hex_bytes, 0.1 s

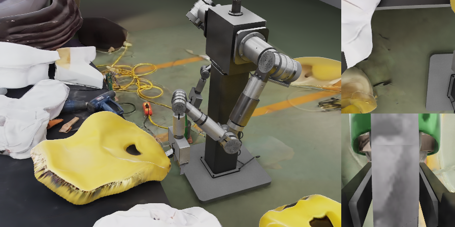R 132 1376 2036, -32 95 -4, -14 0 99, 28. L 34 1043 1132, 0 100 -1, -31 1 95, 80. Camera 1597, 0 56 83, 100 0 0

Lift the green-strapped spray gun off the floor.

81E7FF7DC7FF7FA807FFF800800800800800800006
